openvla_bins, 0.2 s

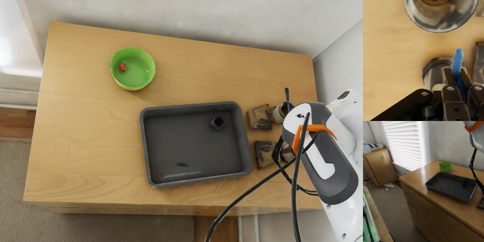R 303 7 925, -22 1 98, -97 -6 -22, 7. Camera 850, 23 -30 -93

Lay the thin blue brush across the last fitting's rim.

128 128 128 128 128 128 61
